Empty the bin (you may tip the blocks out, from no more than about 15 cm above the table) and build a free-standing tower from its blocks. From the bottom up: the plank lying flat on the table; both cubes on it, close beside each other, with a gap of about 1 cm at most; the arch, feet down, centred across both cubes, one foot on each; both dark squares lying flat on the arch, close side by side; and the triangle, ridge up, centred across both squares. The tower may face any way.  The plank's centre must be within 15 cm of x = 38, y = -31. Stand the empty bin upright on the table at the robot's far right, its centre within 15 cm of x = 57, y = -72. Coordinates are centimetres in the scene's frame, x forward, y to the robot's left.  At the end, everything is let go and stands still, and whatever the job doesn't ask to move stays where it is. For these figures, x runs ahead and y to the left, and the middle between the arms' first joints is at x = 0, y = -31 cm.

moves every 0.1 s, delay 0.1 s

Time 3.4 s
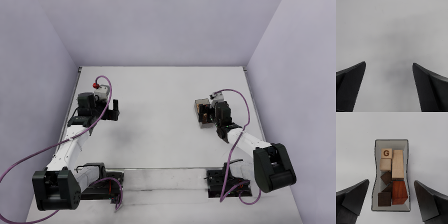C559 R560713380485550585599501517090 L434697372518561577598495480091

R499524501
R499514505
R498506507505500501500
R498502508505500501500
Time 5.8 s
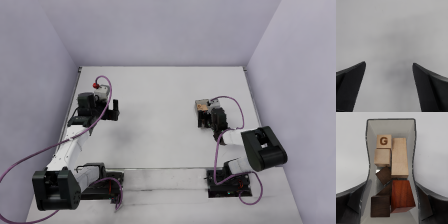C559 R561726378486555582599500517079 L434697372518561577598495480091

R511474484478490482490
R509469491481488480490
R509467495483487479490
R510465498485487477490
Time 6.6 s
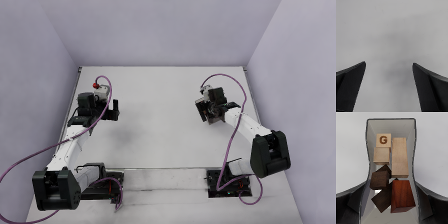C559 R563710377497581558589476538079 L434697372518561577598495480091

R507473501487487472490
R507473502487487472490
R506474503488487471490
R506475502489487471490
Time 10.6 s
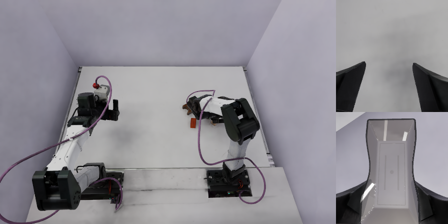C559 R592695375589528535481452586079 L434697372518561577598495480091

R502490499498499496490
R500496499498499498490
hold
hold
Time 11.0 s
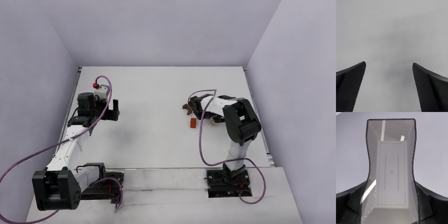C559 R592692375590524536478454586079 L434697372518561577598495480091

R500502500
R500502500
R500502500
R499502500
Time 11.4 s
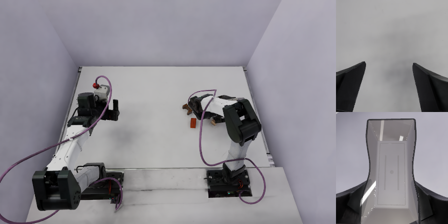C559 R593691374590524536477456587079 L434697372518561577598495480091

R499502500
R499502500
R500502500
hold
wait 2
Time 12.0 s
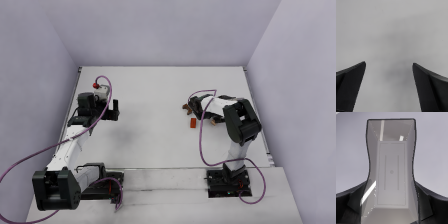C559 R593692374590524536477455586079 L434697372518561577598495480091

hold
R500506506502501508490
R499512512505501515490
R501513517504501523490
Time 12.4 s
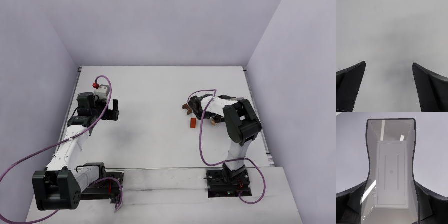C559 R592692375589526536479453586079 L434697372518561577598495480091

R502513521501501527490
R502508524500500530490
R500504528500500531490
R498502532502500532490
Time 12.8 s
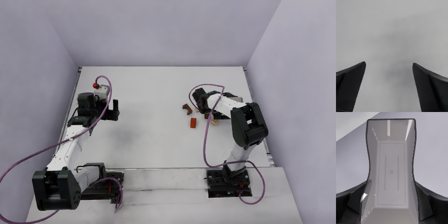C559 R595694379583545534492448585079 L434697372518561577598495480091

R497501533504500532490
R497504533505501532490
R496506533506502532490
R496508533507503532490
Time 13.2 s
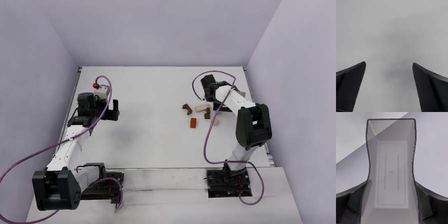C559 R596693386569564534511445583079 L434697372518561577598495480091

R495511532507504531490
R495515531506505531490
R495518531505506531490
R494518532507507531490
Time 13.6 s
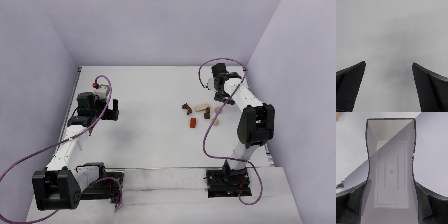C559 R598692394552577536530443577079 L434697372518561577598495480091

R494515533509508531490
R494514535511509530490
R493513537512509530490
R494513539514510530490
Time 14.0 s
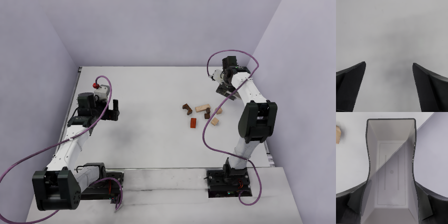C559 R601693401536585538550448569079 L434697372518561577598495480091

R494513541516511529490
R495512544518512529490
R496510547521512528490
R497510549522512527490
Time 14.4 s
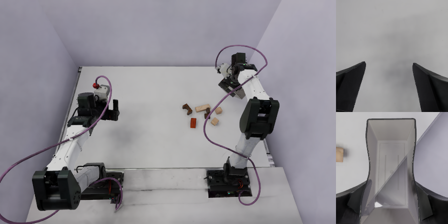C559 R602697407522588543569455556079 L434697372518561577598495480091

R498509549523512525490
R498510549524512524490
R498513548524513523490
R499516546524513522490
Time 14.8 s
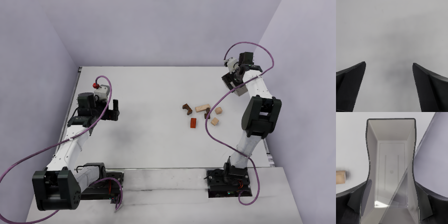C559 R605699415514583555584461538079 L434697372518561577598495480091

R500517546524513522490
R501517546526513521490
R502514547527514520490
R503512546528514519490
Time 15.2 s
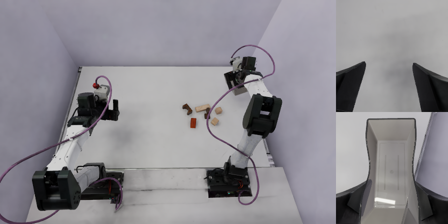C559 R607705421511575565594470518079 L434698372518561577598495480091

R504510546529515518490
R504510544530515517490
R505511543530516516490
R502515537526514515490
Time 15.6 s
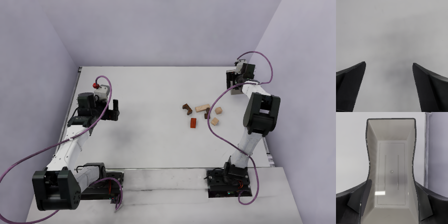C559 R609712427514565575598482497079 L434698372518561577598495480091

R501516532521511513490
R500514527517508511490
R499510524514505509490
R499507522512503506490
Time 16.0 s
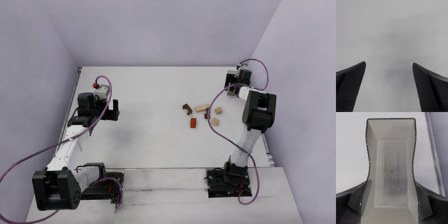C559 R609720431517558580598493483079 L434698372518561577598495480091

R499506520511501505490
R499507519509500503490
R498508517508500503490
R498508516508499503490
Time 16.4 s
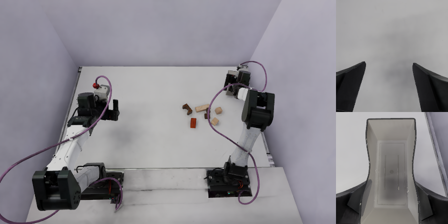C559 R609723433518556581598497480079 L434698372518561577598495480091

R498507516508499502490
R498506517508499502490
R498505516508498502490
R498503515507498502490
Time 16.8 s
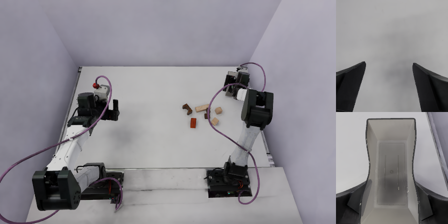C559 R610726434519556581598498479079 L434698372518561577598495480091

R497500514507498502490
R497500513507498502490
R497500513506498502490
R497500513506498502490
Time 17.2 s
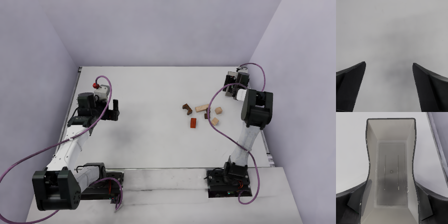C559 R610726434519555581598498478079 L434698372518561577598495480091

R497499512506498502490
R497498510505498501490
R497497507503498501490
R498496505
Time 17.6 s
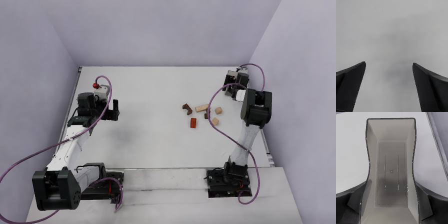C559 R610727436519552583598500478079 L434698372518561577598495480091

R499496503
R499497503
R500497502
R501497501
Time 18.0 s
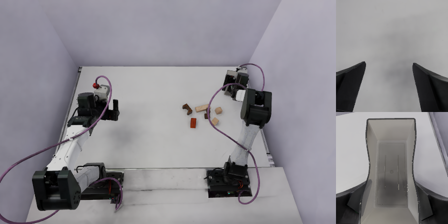C559 R609727437517551584598500479079 L434698372518561577598495480091

R501497500
R501497500
R501497500
R501498500
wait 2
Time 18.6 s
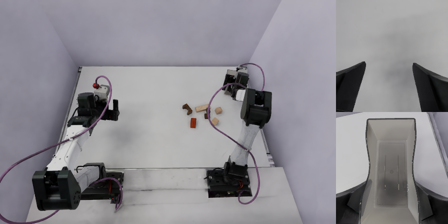C559 R609727438517551584598501480079 L434698372518561577598495480091

hold
R500499499500500500514
R500498500500500500512
R500497500501500500512
R500496500
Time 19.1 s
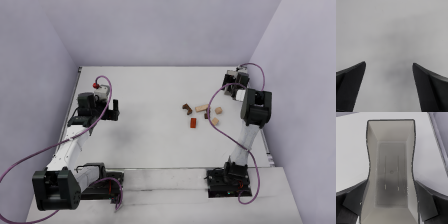C559 R609727438517551584598501480089 L434698372518561577598495480091

R499490495497500500500
R498483490494500501500
R498469490494500501500
R498454492496500501500
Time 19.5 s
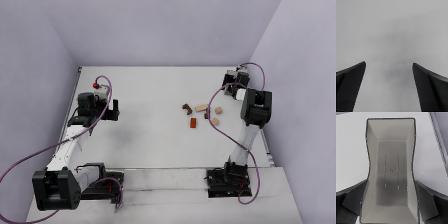C559 R609726437517554582598501480090 L434698372518561577598495480091

R497444496500499501500
R494444498501497502500
R489457493498492500500
R484469488495487498500
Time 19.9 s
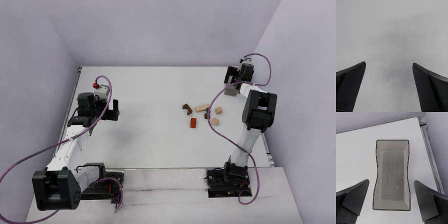C559 R609709438516552584598501481090 L434698372518561577598495480091

R479487481491482495500
R475498476489478492500
R473504474488475490500
R473506473488474489500
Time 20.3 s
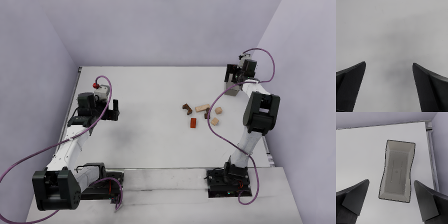C559 R605704435507555583600497494090 L434698372518561577598495480091

R471509471488473489500
R469511470487472489500
R467512470487472489500
R466514469487471489500
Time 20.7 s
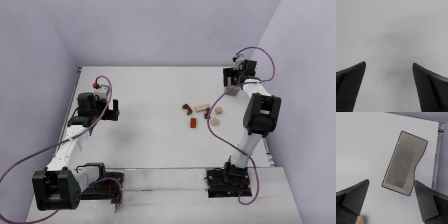C559 R600705430495562578598488516090 L434698372518561577598495480091

R468513469487471489500
R469512468487471489500
R470510469487472489460
R470507470488471489460
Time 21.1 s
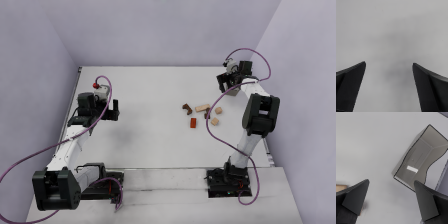C559 R593709423484572568589481541085 L434698372518561577598495480091

R470504472489471489467
R471504472489471489494
R471506471489471490500
R472508470488471490500
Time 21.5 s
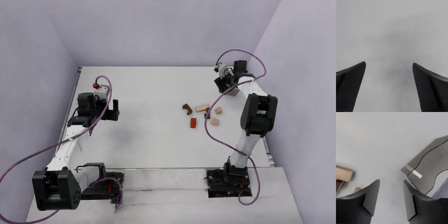C559 R586710418477580556574477563047 L434698372518561577598495480091

R472509470488471490500
R473510470487471490500
R473513470486472490500
R474516469485472489500
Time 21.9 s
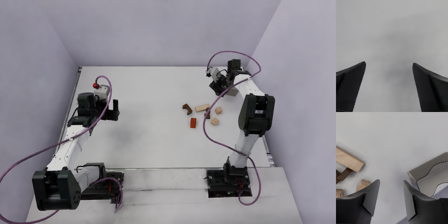C559 R579710413473585545554475580047 L434698372518561577598495480091

R476521468484472489500
R478526466483472488500
R480528466482473487500
R481527466482473487500
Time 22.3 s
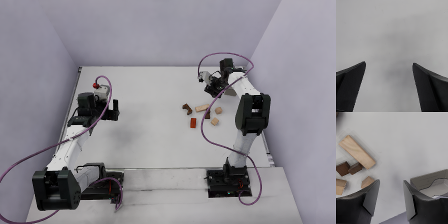C559 R572711409472591532530476592047 L434698372518561577598495480091

R480525469483473487500
R480524470484473488500
R481523470485474488500
R484523471485476489500
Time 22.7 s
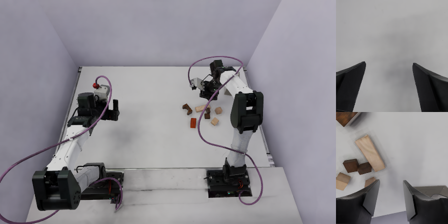C559 R565714405476595519505482598047 L434698372518561577598495480091

R488521473486480490500
R492519475487483491500
R495518476487486493500
R496518477488488493500
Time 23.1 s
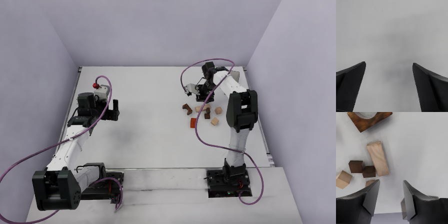C559 R560717402481598510486487598047 L434698372518561577598495480091

R495517478488488494500
R494518477488489494500
R494517478488489494500
R497515479489492495500
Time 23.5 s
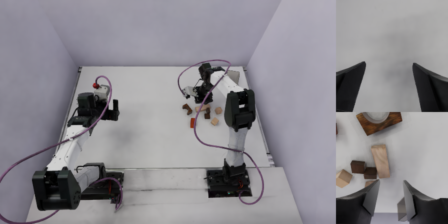C559 R558719401484598506477490597047 L434698372518561577598495480091

R500514480490494495500
R502513481490496496500
R502512481490496497500
R501512481490497497500
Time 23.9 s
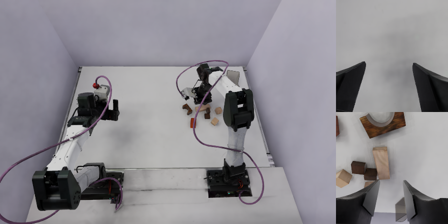C559 R557719401485599505474491596047 L434698372518561577598495480091

R501512481490497497500
R501511483491497497500
R501507487494498498500
R501503492497499499500
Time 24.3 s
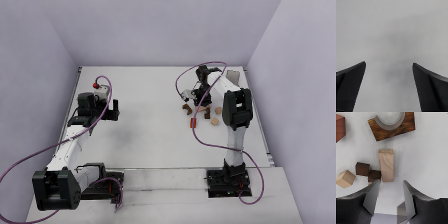C559 R557722398487599499472497596047 L434698372518561577598495480091

R501500496
R501500498
hold
hold
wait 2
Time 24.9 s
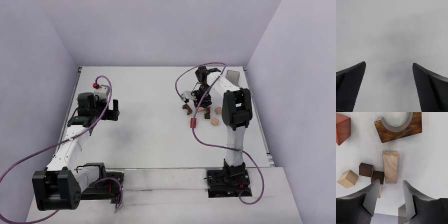C559 R558722397488599497471500596047 L434698372518561577598495480091

hold
R500498501
R500498502
R500497502
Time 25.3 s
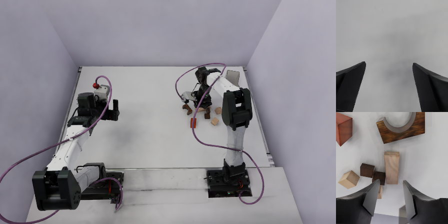C559 R558723396488599496471501596047 L434698372518561577598495480091

R500497502
R500497502
R500497501
R500497501
R500497501
R500497501
R499503501
R498508502501501499500
R498514502
R498517502
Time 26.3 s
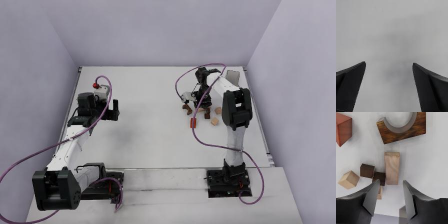C559 R558724396488599496471500596047 L434698372518561577598495480091

R498518501
R498518501
R498518501
R498518501
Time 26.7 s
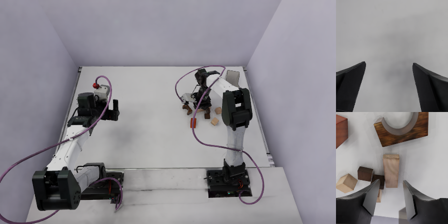C559 R558726396488599497471499596047 L434698372518561577598495480091

R498520500
R498520499
R498518498
R498516498497501500500
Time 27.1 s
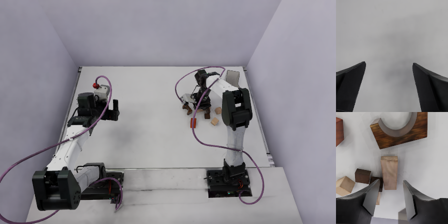C559 R558728397488599499471498596047 L434698372518561577598495480091

R498515498497501500500
R498515497496501500500
R498515497497501500500
R499514497497501500500
R499511497
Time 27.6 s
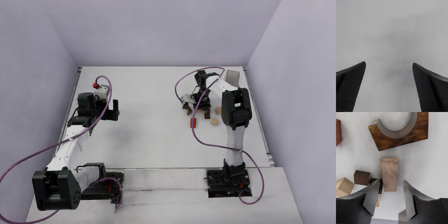C559 R558729397488599498471498596047 L434698372518561577598495480091

R498506498
R498502499
hold
hold
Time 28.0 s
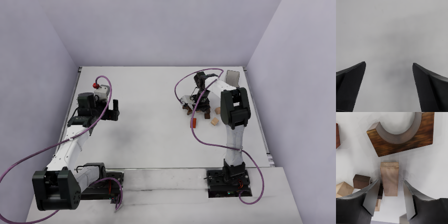C559 R558732396489599497472500596047 L434698372518561577598495480091

hold
hold
R500500499499500500460
R500500500499500500460
R501500500499500500466
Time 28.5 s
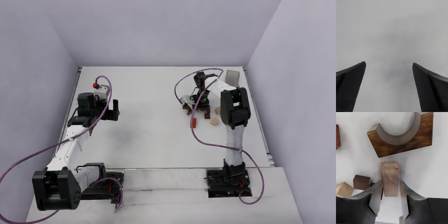C559 R557732396488599497472500596032 L434698372518561577598495480091

R501499500500500500471
R500499500500500500471
R500500501500500500471
R502484495497500499490
R503468490495499498490
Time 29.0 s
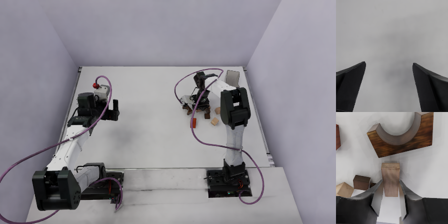C559 R557732396488599497472500596030 L434698372518561577598495480091

R495455491498500499490
R487449493501500500490
R478453487503505500490
R471454484504510501490
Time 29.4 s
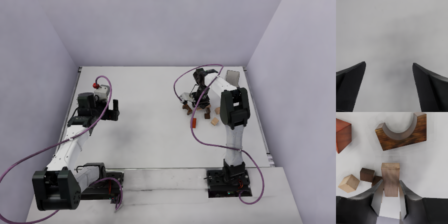C559 R555725395489599493472504596030 L434698372518561577598495480091

R467456482505516501490
R467459482505519501490
R467464483505522501490
R467468482505523501490
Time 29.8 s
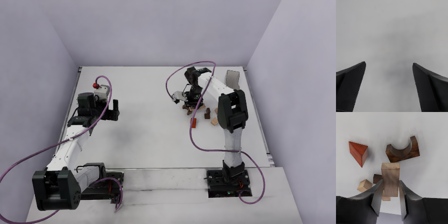C559 R545718389489599495482503598030 L434698372518561577598495480091

R467470482506524501490
R466471483507524501490
R466473485508524501490
R465475487508524502490
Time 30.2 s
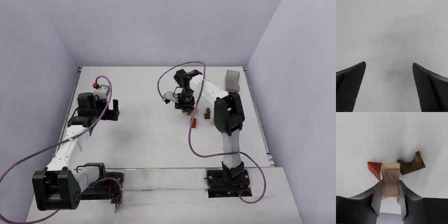C559 R533715382489599495500505600030 L434698372518561577598495480091

R464479490508524502490
R462482493510525503490
R461489496510525504490
R461498497510525504490
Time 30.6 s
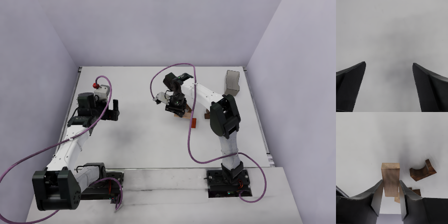C559 R522714375489599498519504598030 L434698372518561577598495480091

R466508498508524504490
R471517498506524503490
R482518501504519501490
R491523503503517499490
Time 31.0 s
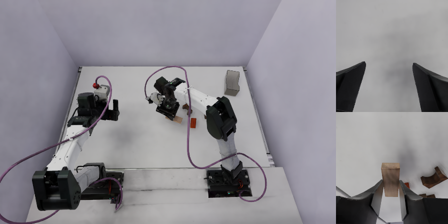C559 R512715371486599504536502593030 L434698372518561577598495480091

R495522505503515499490
R497521505504514499490
R496517506504511500490
R497514508504508500490
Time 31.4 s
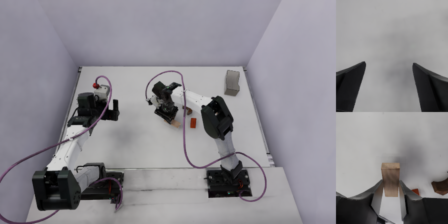C559 R510723369488599503550503587030 L434698372518561577598495480091

R498512509505505500490
R499510510505503500490
R501510509505502499490
R501510510504501499490
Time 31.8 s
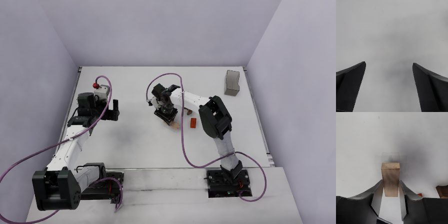C559 R509727370488599504554503584030 L434698372518561577598495480091

R502510510504501499490
R503510510504501499490
R503506509504501499490
R503503509504501500490
